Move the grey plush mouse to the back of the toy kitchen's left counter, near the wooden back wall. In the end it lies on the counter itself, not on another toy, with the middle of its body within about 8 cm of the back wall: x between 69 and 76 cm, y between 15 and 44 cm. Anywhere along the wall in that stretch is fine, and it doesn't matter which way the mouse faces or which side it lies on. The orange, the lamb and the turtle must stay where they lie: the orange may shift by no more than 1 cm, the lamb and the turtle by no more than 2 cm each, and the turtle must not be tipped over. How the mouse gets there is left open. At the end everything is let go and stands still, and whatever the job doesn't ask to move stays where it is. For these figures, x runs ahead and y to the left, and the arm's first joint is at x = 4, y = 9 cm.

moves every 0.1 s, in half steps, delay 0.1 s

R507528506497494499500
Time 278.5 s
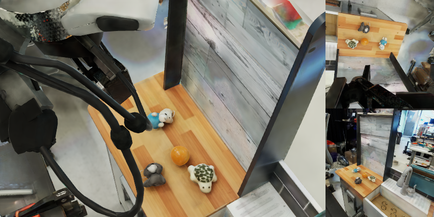C555 R477599334501594534435475572088e383504245

R515558511497488497500
R516560513497488497500
R521578520495484498500
R523584525495480498500
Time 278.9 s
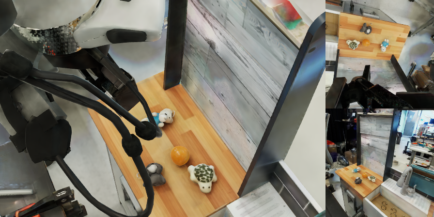C555 R478605334501595532432477569088e386503248

R524590529494476496500
R521570526497482497500
R522570528497480497500
R525572531497478497500
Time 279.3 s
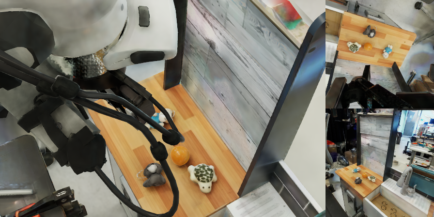C555 R480618335500596528425481563088e395503254

R528578534496474495500
R525562531499480496500
R528570532497478497495
R528574532497476497495
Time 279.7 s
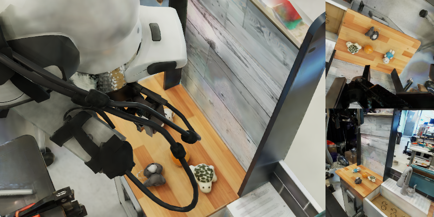C555 R483629337499597525417485554088e403504261

R530584533496472495495
R527568530497480497500
R527574530496478495500
R528576532496476495500
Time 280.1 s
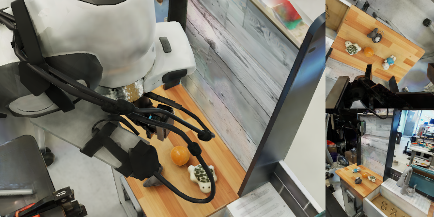C555 R485640339498598521411488545083e411506269

R528584534493472494500
R522568530496478495500
R522574530494478496500
R522580530493476494500
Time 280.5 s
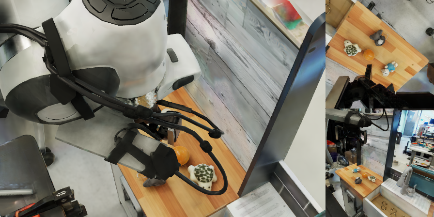C555 R488651341498598518406492534083e419510277

R525588531493472494500
R522572528495478493500
R522578528493478494500
R524582527493476494500
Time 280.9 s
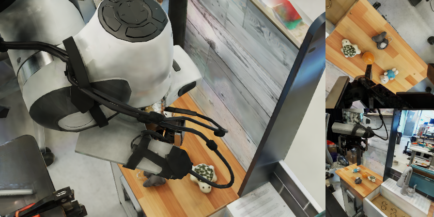C555 R490662343498599515403494524083e426516284

R524590527493474494500
R520572524496478495500
R520578524496480495500
R520578524496482495500
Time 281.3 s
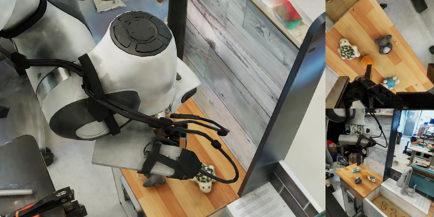C555 R491674345498599511401496514083e433523291

R520578524496482495500
R518574523496484495500
R515566522498488494500
R512554521499492496500
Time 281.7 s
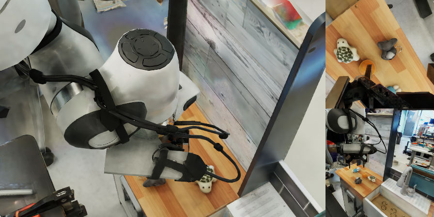C555 R493684346499600509400498507083e438530296

R509542518501494497500
R508532516
R508526516
R508522514
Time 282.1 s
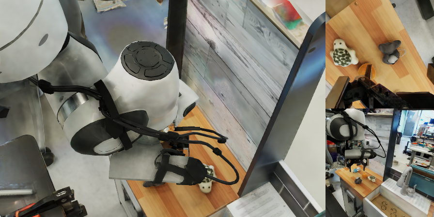C555 R493691347499600508400499505083e441535299

R510522513
R509522512
R509522512
R509516512
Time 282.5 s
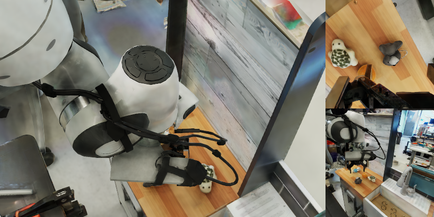C555 R494694348499600508400499505083e442537301

R506510510
R506506510
R506502510
R506502510
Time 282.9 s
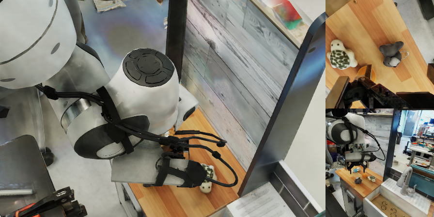C555 R494695348499600508400499505083e443538301

R506502509
R505502507
R503504503
R503504501
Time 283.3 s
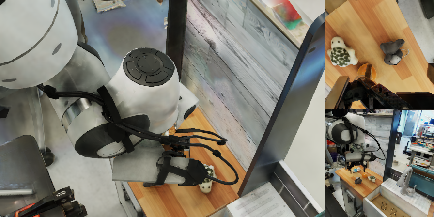C555 R494695349499600509400499504083e443539301

hold
hold
hold
hold
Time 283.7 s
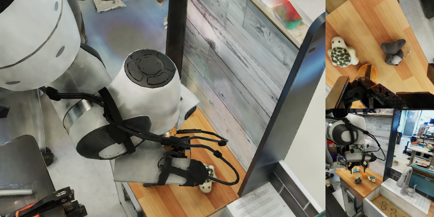C555 R495696349500600509400499504083e444539301

hold
R499520503499500498491
R500542506499500498491
R499564509497502499484
R500576511497502499492
R503574512497502499493
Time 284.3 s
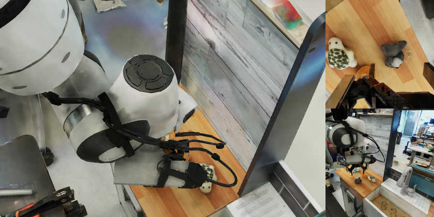C555 R494700350500600509400499503071e445543302

R504564511
R504550511
R504538511
R502528510
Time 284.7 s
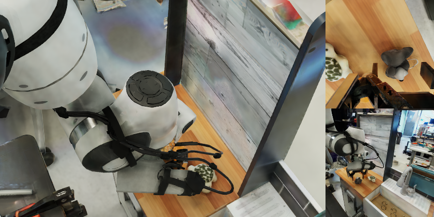C555 R494710350500600508400499503067e448550305

R501520508
R500518506
R500518504
R500516504
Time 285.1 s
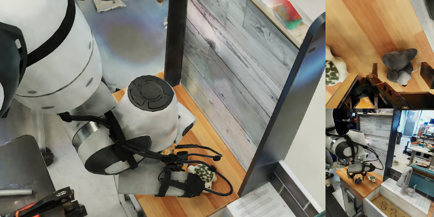C555 R495713351500600508400500503067e449554306

R500514504
R500512504
R500510504
R500508504
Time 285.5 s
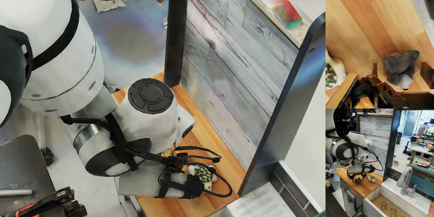C555 R495715351500600508400500503067e450555307

R499504503499502498460
R501502502499502498460
R499500503500502500460
R498500501500502500460
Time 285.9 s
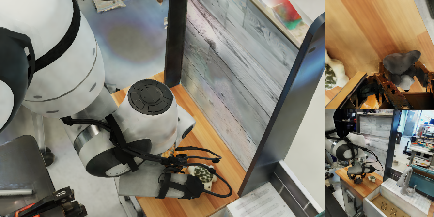C555 R495716351500600509400500503043e450556307

R498500501498502501466
R498500501498502501468
R500500500498502501468
R500500500498502501468
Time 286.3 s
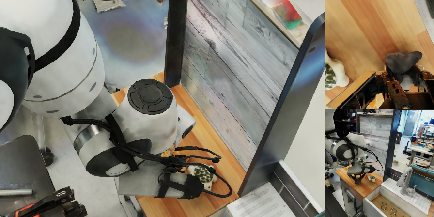C555 R495716352500600509400500504032e450556307

hold
hold
hold
R500502496
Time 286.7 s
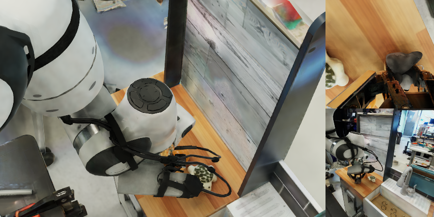C555 R495716352500600509400500505032e450556307

R500500496
hold
hold
hold
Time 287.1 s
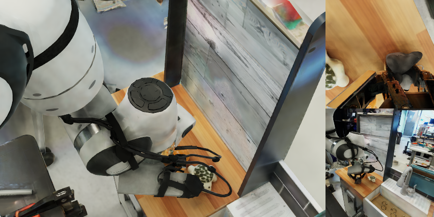C555 R495716352500600508400500505032e449556308

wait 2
R500478500
R500454500
R498424507502510499490
R496394512504520499490
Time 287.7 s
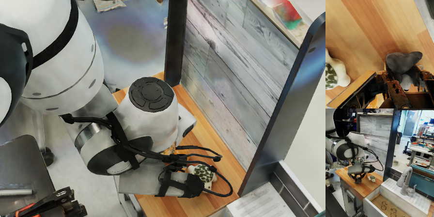C555 R495715352500600508400500505032e449555308

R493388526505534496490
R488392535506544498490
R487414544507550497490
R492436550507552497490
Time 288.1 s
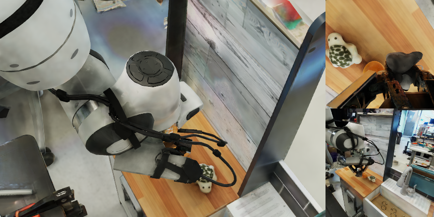C555 R498703358504599510402502522031e444548308

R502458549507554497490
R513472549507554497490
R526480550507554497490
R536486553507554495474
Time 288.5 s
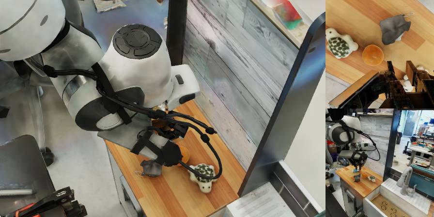C555 R498696366509599511412503547019e437545313

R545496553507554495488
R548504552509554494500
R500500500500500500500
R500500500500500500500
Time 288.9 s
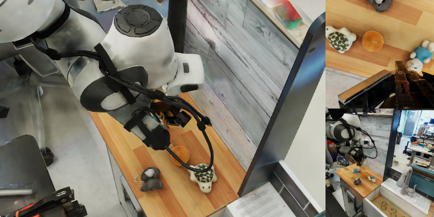C555 R503694373515598511426504567000e432548317

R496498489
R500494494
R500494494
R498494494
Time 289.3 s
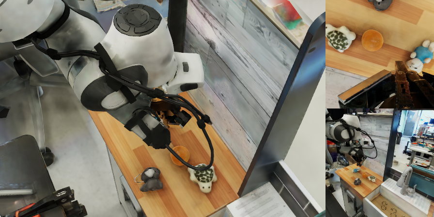C555 R503694373515598510425504566000e431548318

R498494494
R490496474499488503521
R483496455500474504521
R477496440498462505540
R474492433498454507529
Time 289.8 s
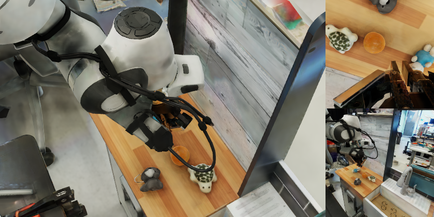C555 R502695371513599510421505562017e432548317

R475486437500450506540
R475484441500448504531
R473482446500448504540
R471484447499448503529
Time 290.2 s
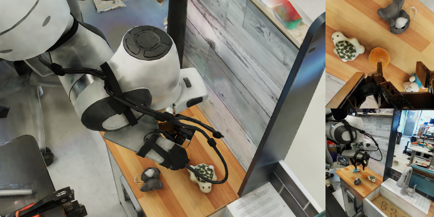C555 R500696361507599510409502542059e438545311

R470486450499448503526
R471486453501452502512
R475486463501462502505
R477484468503468501500
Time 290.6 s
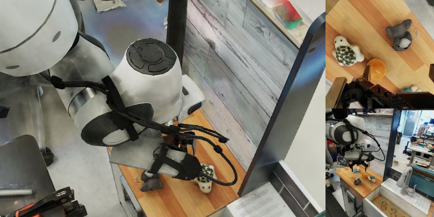C555 R497697354502600508402500521088e441542306

R479484474503474501500
R480486478503476501500
R483486479503478501500
R484486481503480501500
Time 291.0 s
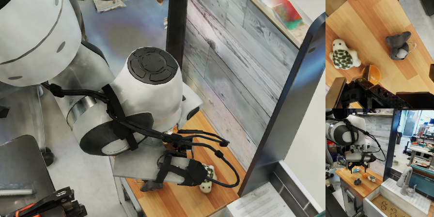C555 R496697350500600508400499510088e443541303

R484486481503480501500
R485484482502482499500
R487484488502486499500
R486482492504490499500
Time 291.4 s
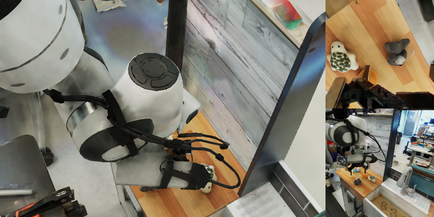C555 R495698347498600507400498503088e444540302

R489482498504492499500
R490482497504494499500
R493482498504494499500
R493484498504494499500
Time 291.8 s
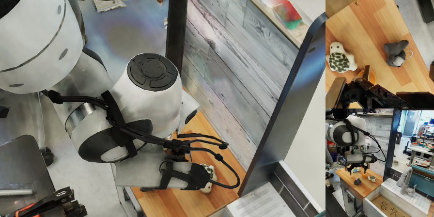C555 R494697347498600507400498502088e444540301

R493486498504494499500
R495488498
R497494499
hold
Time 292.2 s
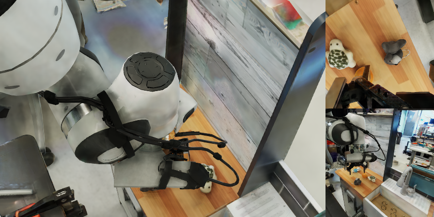C555 R493695346498600508400498499088e444538299

hold
R503504501
R503504501
R503504501
R503504501
R503504501
R503504501
R503504501
R503504501
R503504501
R503504501
R503504501
R503504501
R503504501
R503504501
R504526505
R506548509
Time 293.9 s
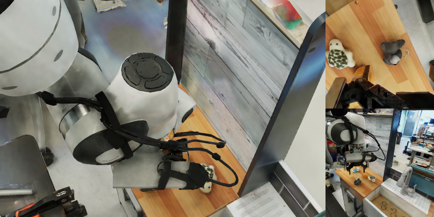C555 R493695346498600509400499499088e444538299

R505572513
R504582516
R504578516
R503568518502498499500
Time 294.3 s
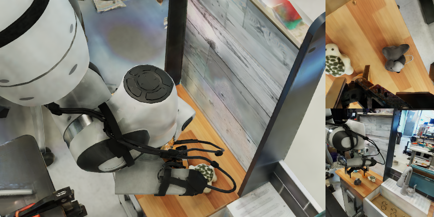C555 R493704346499600508400499499088e447544302

R503552518
R502538516
R503528514
R503520512
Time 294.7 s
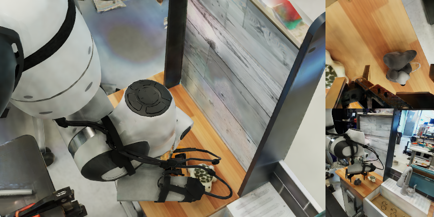C555 R493712347499600508400499499088e450551304

R503518512
R500518511
R500518511
R500514511
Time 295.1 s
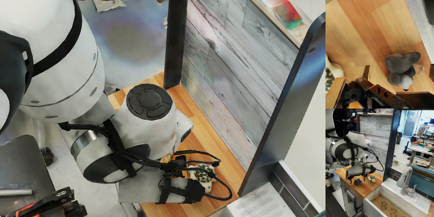C555 R494715348499600508400499499088e451554305

R500512511
R499508509
R499506509502500499460
R499502509502500499460
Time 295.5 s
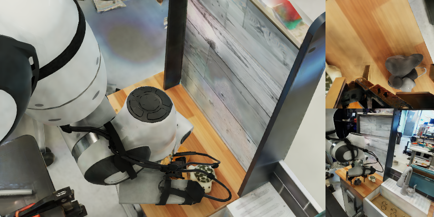C555 R494717348499600508400499499088e451556305

R499500509502500499460
R499500509500500500460
R500500500
R500500500500500500507
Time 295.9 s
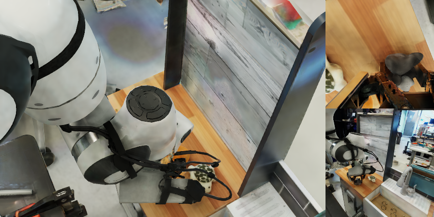C555 R494716349500600509400500499041e451556305

R501502497500500500521
R501500497500500500524
R501500497500500500511
hold
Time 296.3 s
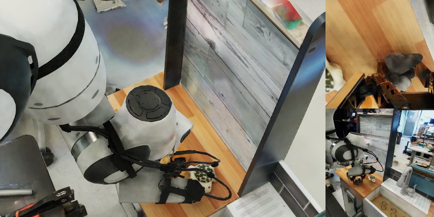C555 R494716349500600509400500499055e451555305

hold
R500498500
R496496501
R496496500
R496496500
R496496500
R496496500
R496496500
R496496500
R496496500
R496496500
R496496500
R496496500
R496496500
R496496501
R496496501
R498496501
R498496501
R500496500
R500496500
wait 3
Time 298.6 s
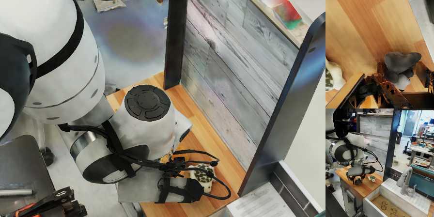C555 R493716349500600509400500498055e451555305

hold
hold
R499502498500500500488
R499502498500500500488
R500502500500500500460
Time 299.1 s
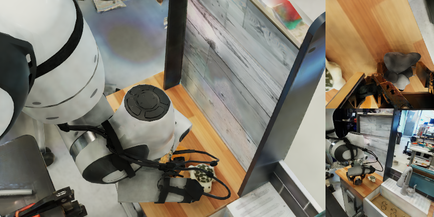C555 R493716349500600509400500498050e451555305

R500502500500500500460
R502502499500500500460
R502502499500500500469
R502502499500500500469
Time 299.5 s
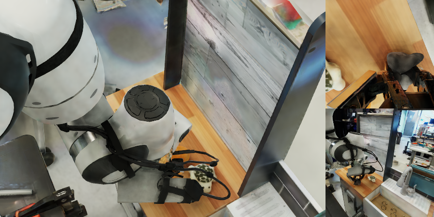C555 R493716349500600509400500498031e451555305

R502502499500500500469
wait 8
R500478500
R500456500
R501422513502512499490
R499394524504522499490
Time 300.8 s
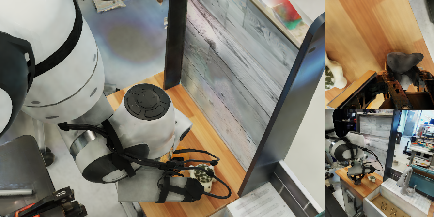C555 R494714349500600509400501499031e450553305

R500394545507536497490
R501408562510544498490
R493442548506534500490
R501466551506538500490
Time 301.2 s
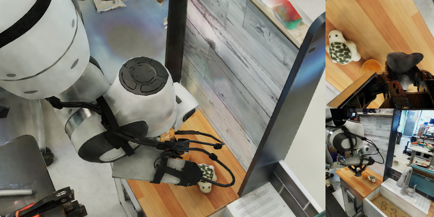C555 R497701357505599514401503514031e446546304

R512482553506544500490
R532488560510552498490
R546490574514554497490
R558500578515554494490
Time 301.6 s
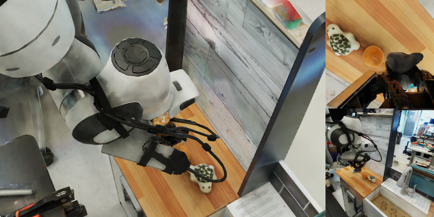C555 R498696363509598516406503535031e442544308

R567510577515554494490
R575522572514556492490
R583528570514556492490
R589542564514554492490
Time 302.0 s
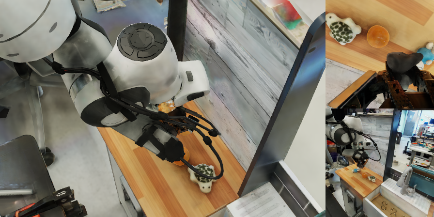C555 R506695372516597519419502559031e439549312

R590552559514552492490
R574550546512540493490
R555562536509528494490
R537564529507516495490
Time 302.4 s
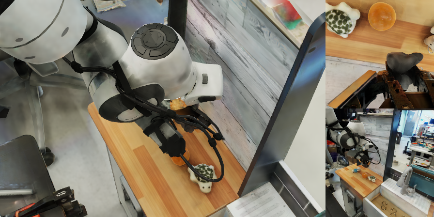C555 R517699378523595520435500576031e439558318

R528562523505512496490
R523556521505510496490
R521546520505508496490
R518538519505506496490
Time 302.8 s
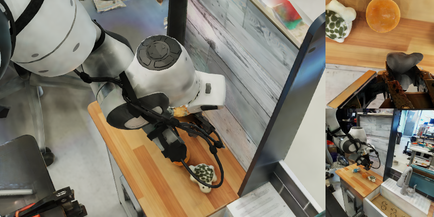C555 R520707379525595519438500579031e440567320

R515532518504506499490
R513530516504506499490
R512528515504506499490
R511530513504504499490
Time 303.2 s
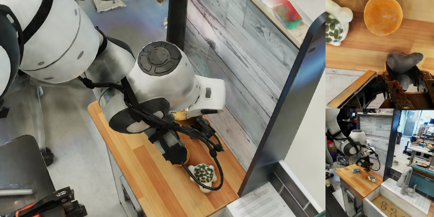C555 R521711380526595520439500579031e441571320

R510528513
R510522513
R511516513504504499490
R511512513504504499490
